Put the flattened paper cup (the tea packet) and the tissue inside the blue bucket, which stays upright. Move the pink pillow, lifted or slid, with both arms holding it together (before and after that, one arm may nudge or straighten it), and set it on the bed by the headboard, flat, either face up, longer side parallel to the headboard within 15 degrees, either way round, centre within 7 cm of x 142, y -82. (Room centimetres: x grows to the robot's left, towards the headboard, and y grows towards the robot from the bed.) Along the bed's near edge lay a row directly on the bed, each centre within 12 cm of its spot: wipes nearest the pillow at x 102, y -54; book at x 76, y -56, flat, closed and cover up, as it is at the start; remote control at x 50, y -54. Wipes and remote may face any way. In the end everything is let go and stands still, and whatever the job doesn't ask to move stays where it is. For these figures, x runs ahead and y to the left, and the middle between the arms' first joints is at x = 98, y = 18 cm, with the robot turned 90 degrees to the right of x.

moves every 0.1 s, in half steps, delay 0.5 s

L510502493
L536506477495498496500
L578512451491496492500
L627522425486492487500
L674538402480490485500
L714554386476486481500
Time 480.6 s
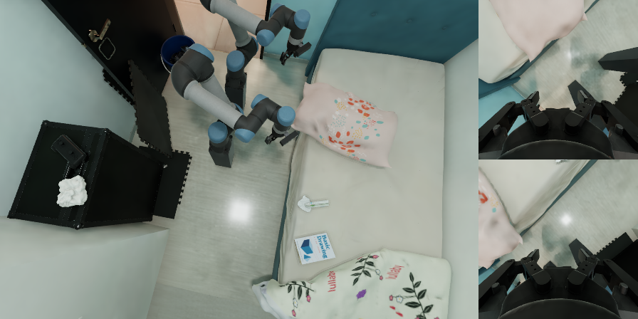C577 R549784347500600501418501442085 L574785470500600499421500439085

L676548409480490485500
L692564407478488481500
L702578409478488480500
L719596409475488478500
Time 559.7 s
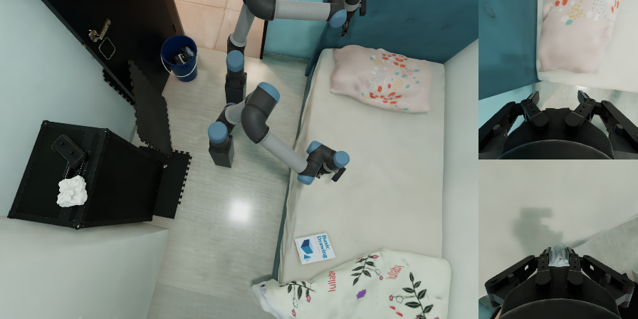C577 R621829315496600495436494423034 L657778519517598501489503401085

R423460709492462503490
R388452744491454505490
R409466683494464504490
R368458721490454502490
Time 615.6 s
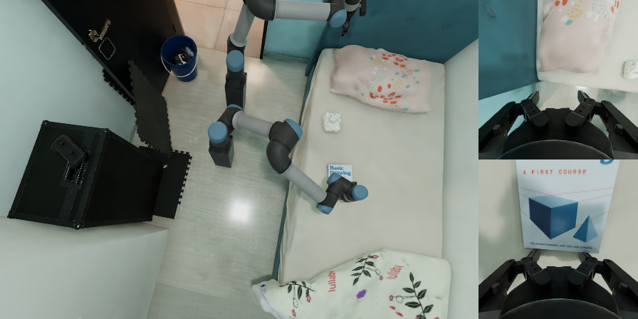C577 R660855272510599497600490499085 L657778519517598501489503401085

R497492556
R497492556
R497492556
R498492554
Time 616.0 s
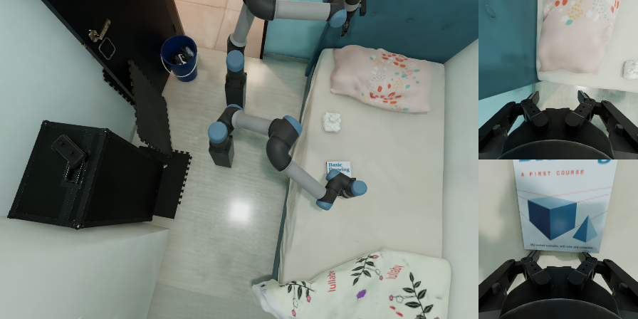C577 R660855278510599497600490499085 L657778519517598501489503401085

R498492554
R498492554
R498492554
R498492554
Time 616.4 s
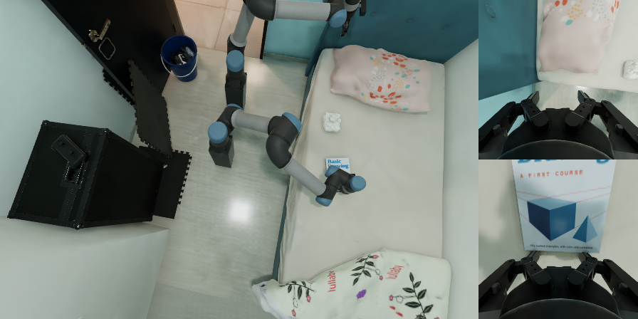C577 R659855284510599497600490499085 L657778519517598501489503401085

R497492556
R497492556
R496492555
R497492551
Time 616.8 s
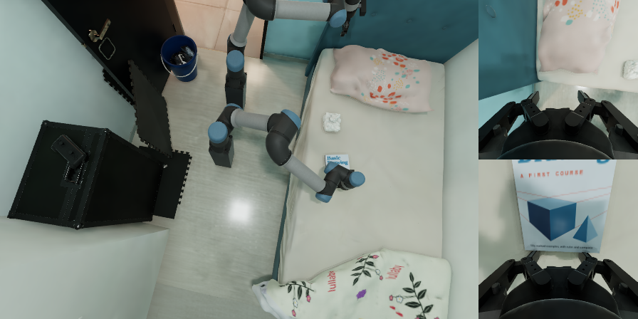C577 R659855289509599497600490499085 L657778519517598501489503401085

R497492551
R497492551
R496492553
R496492555
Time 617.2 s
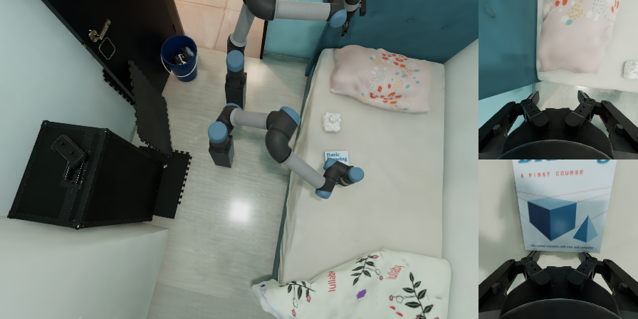C577 R659855295509599497600490499085 L657778519517598501489503401085

R499492543
R499486522
R500480500
R501472483
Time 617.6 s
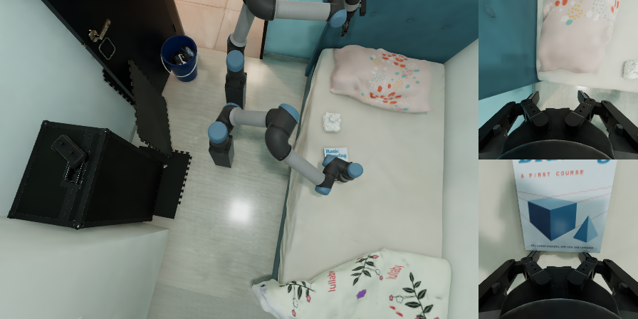C577 R658855301509599497600491499085 L657778519517598501489503401085

R500472480
R502462481
R502454486
R504448491
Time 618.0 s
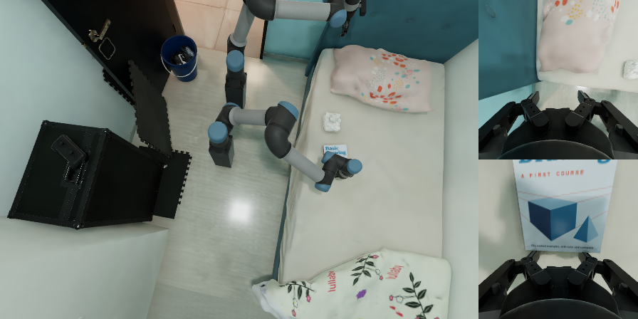C577 R658854305509599497600491499085 L657778519517598501489503401085

R503442493
R504438495
R504436495
R504446495
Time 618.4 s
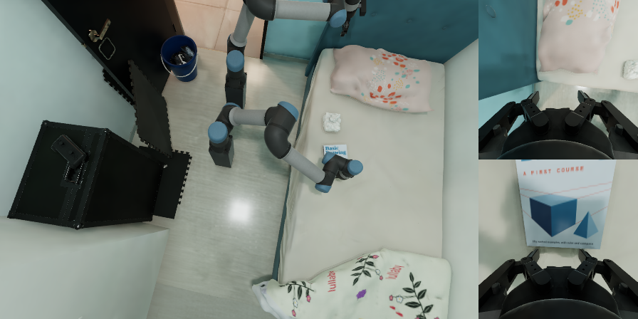C577 R657852303509600497600491499085 L657778519517598501489503401085

R504446495
R504446495
R503442497
R503450497
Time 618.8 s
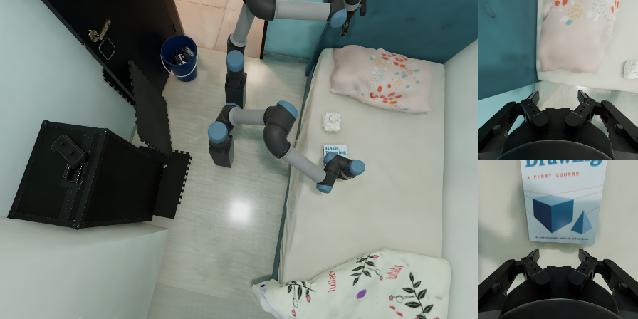C577 R657847302509600497600491499085 L657778519517598501489503401085

R503460497
R503470499
R503478499
R503482499
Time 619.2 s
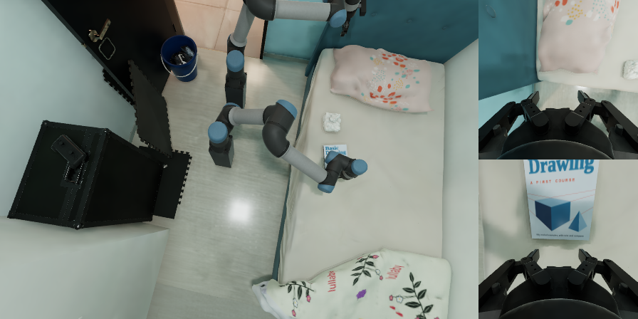C577 R657842302509600497600491499085 L657778519517598501489503401085

R503486499
R503490499
R501494498
hold
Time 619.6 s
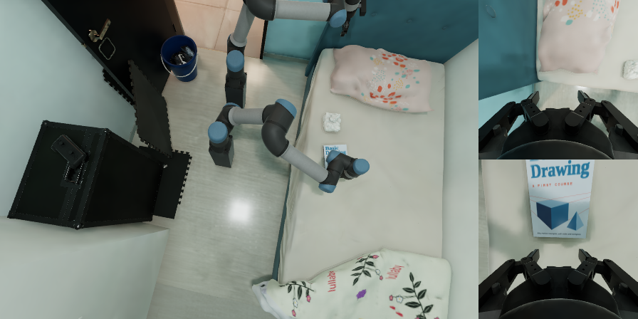C577 R657839301509600497600491499085 L657778519517598501489503401085

hold
hold
R500504500
R499504502
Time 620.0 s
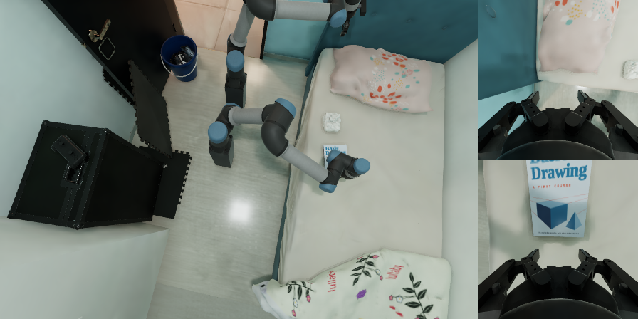C577 R658837301510599497600490499085 L657778519517598501489503401085

R499504502
R499504502
R499504502
R499504502
R491498490500504500500
R470480458501514498500
R434450412501530498500
R384414355502552496500
R328378304501574494500
R349396335502564496500
R301376312501580494500
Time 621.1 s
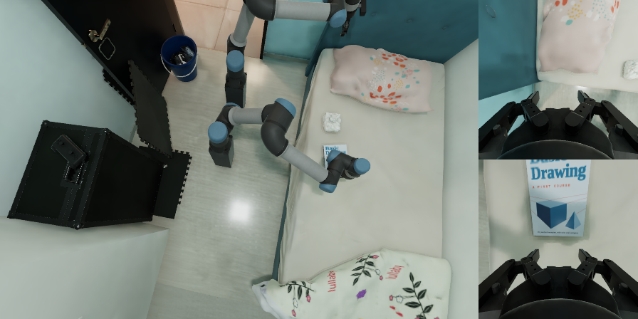C577 R657837300510599496599490498085 L657778519517598501489503401085

R346406364502560496500
R286384340501580494500
R330410379502562495500
R261386358501584492500
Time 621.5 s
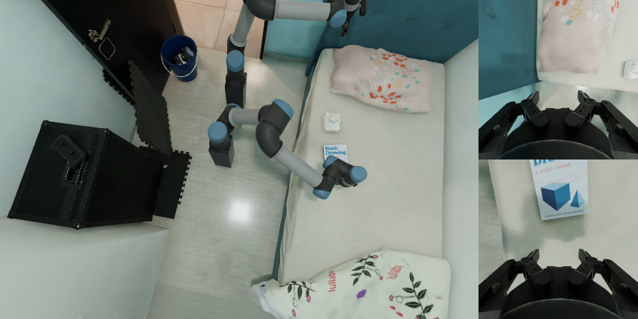C577 R643826283511599494596488476085 L657778519517598501489503401085

R310412395501566494500
R239390383501590492500
R293414415501570494500
R222396413501594492500
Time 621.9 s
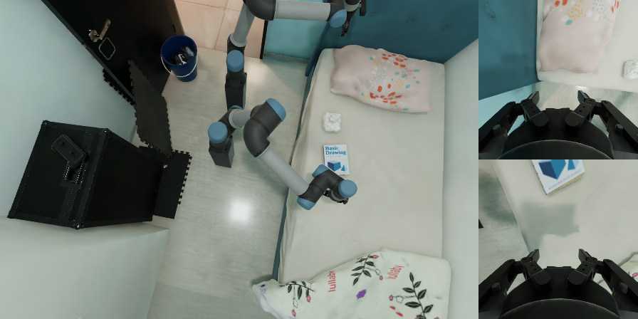C577 R622814264511599492585486450085 L657778519517598501489503401085

R282422439501574494500
R215406447500598491500
R281430467501576492500
R220420482500600489500
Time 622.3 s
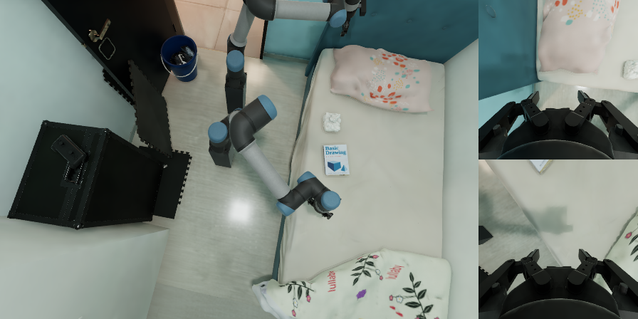C577 R596802249511599488565484425085 L657778519517598501489503401085

R285442493500576491500
R233436516500598489500
R297454520499576493500
R255450545498596490500
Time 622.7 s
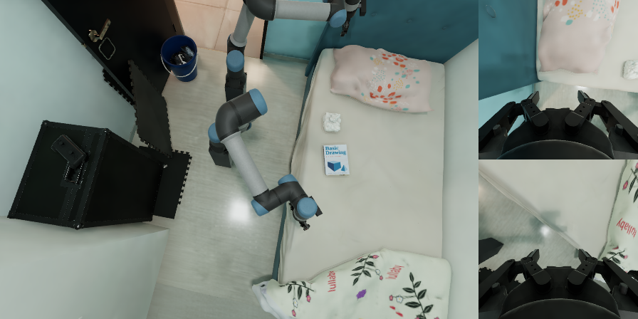C577 R566791241509598485534482408085 L657778519517598501489503401085

R232454572497612488500
R281466565498592490500
R273474588497604488500
R283484606497606488500
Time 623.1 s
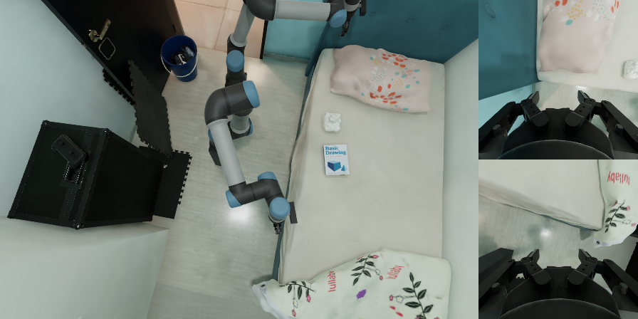C577 R537783240507598482498482402085 L657778519517598501489503401085

R290494620495612487500
R307502627495610487500
R338510621494600489500
R373514604495584491500
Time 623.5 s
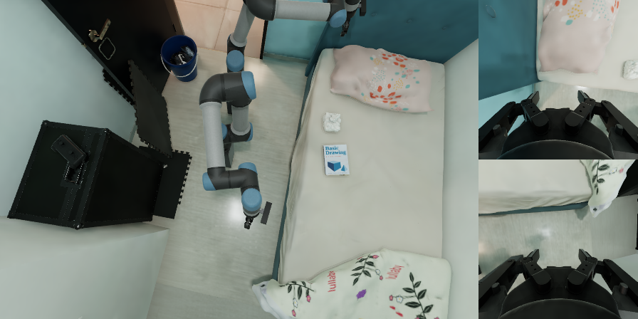C577 R508777247503598478459481411085 L657778519517598501489503401085

R413514578496562494500
R447512551498540495500
R471508531499522497500
R486506518499512497500
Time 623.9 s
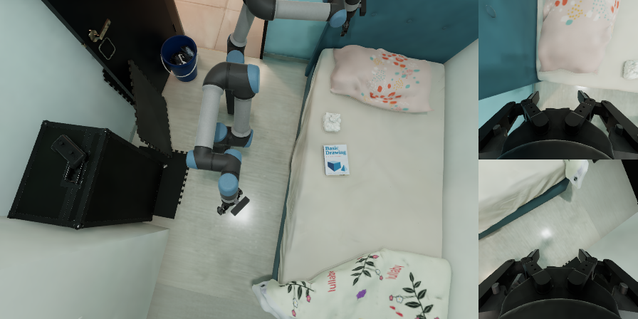C577 R483776261498597476423483439085 L657778519517598501489503401085

R493504510
R498504505
R498502504
hold
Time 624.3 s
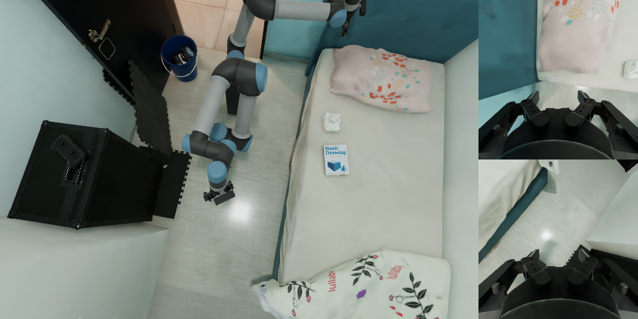C577 R474777269494597475410484460085 L657778519517598501489503401085

R496498498
R483488488501508498500
R460472476501520498500
R431452459502534496500
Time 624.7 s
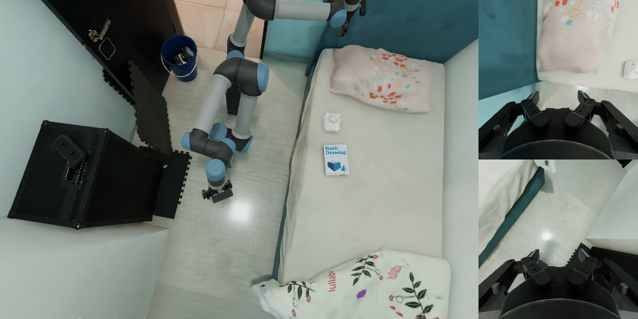C577 R473778270494597475409484462085 L657778519517598501489503401085

R399430442502548495500
R365412430501562492500
R330396421502576490500
R295386419501588487500
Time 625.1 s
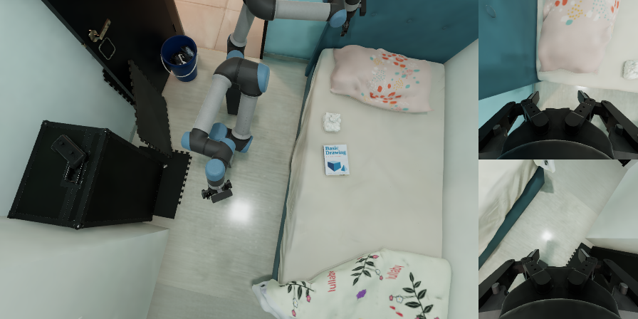C577 R472777270494597475408485464085 L657778519517598501489503401085

R331408437500572491500
R306406443500580489500
R278402453500588489500
R316422465500572491500
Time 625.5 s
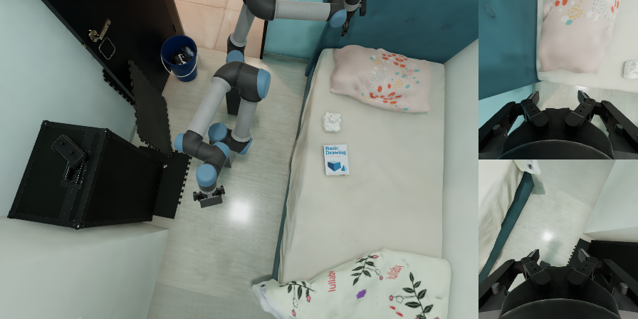C577 R459769263492597478402488484085 L657778519517598501489503401085

R280416473500584491500
R248414487500594489500
R293430494500578491500
R257428511500590491500
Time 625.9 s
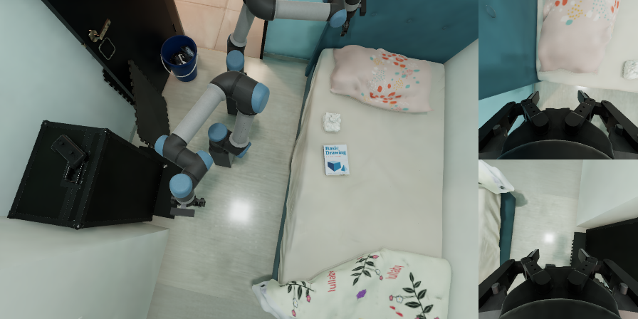C577 R437758256490598481402493518085 L657778519517598501489503401085

R229430536498600490500
R278444533499580493500
R248446557500592491500
R230450587498600490500
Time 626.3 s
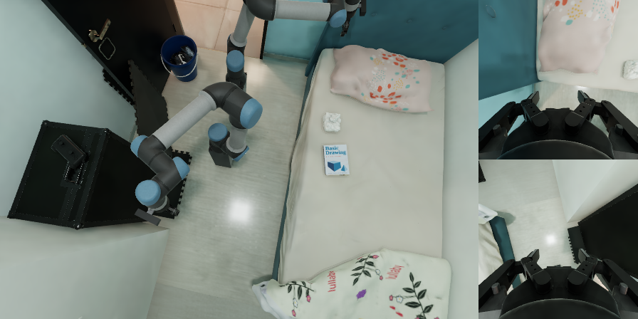C577 R410748253488598485414497551085 L657778519517598501489503401085

R283462575499580493500
R262466603499590493500
R255474630499596493500
R304480608499578493500
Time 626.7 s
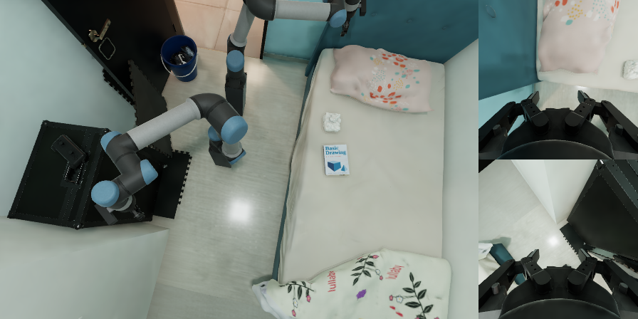C577 R382740256487599490438500579085 L657778519517598501489503401085

R294486635499584493500
R294492656499588493500
R339496628498570495500
R336500649498574495500
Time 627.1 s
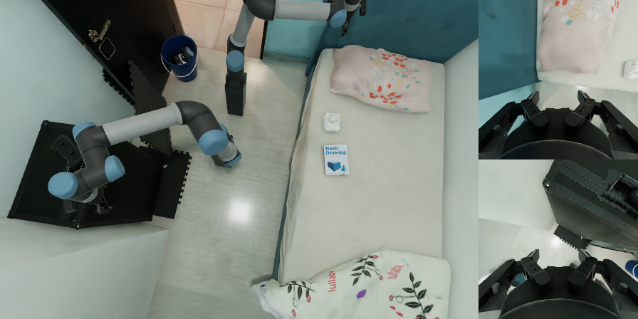C577 R353736267488599494472503596085 L657778519517598501489503401085

R344506661498576495500
R347510673498578495500
R359514676500576496500
R378516663499568497500
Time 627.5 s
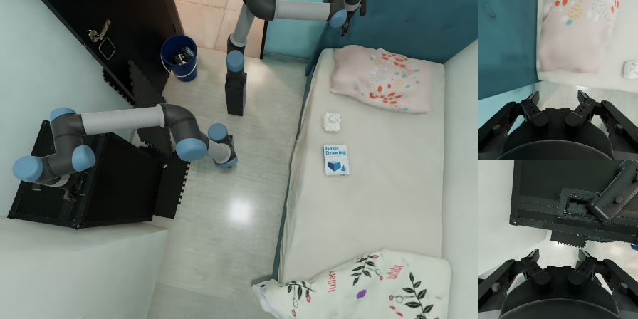C577 R329734283490599497508503600085 L657778519517598501489503401085

R405516637499556497500
R432512601501540498500
R456510566501526498500
R475506537500514500500
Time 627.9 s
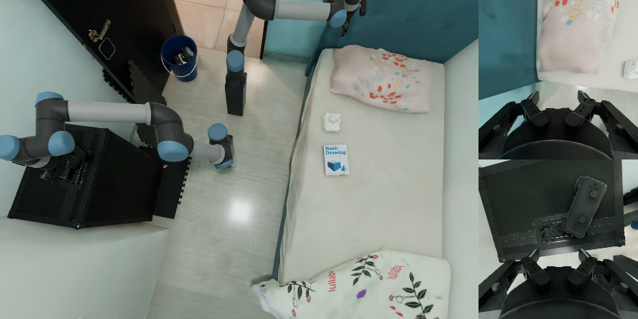C577 R311734302491600499538504592085 L657778519517598501489503401085

R486504518500506500500
R492502508
R495502502
R494502499
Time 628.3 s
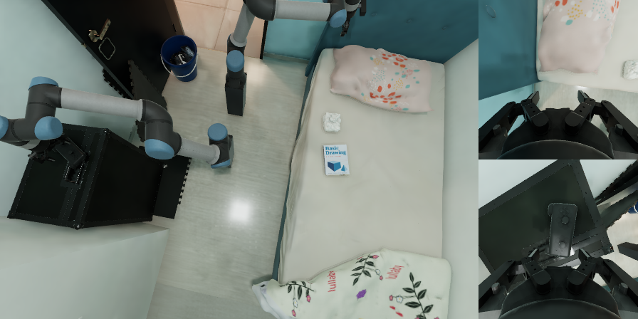C577 R300736318493600501558503582085 L657778519517598501489503401085

R496502498
R496502498
hold
hold
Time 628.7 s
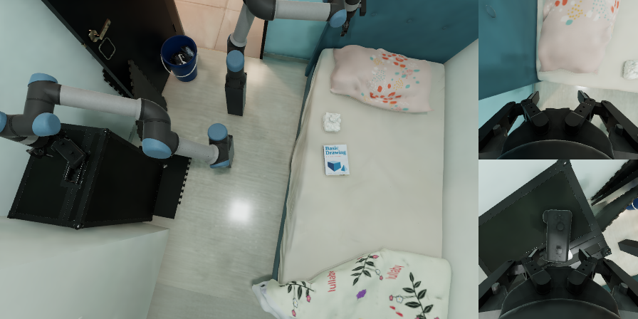C577 R299736320493600501560503580085 L657778519517598501489503401085

hold
hold
hold
R497510501
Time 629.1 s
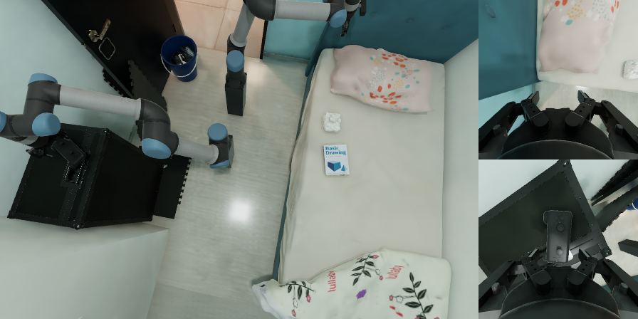C577 R298737320493600501560504580085 L657778519517598501489503401085

R493520506500504500500
R490532509
R489534510
R491538511500506500500
R491540511
R491540511
R491542511
R493544512500504500500
R493544512
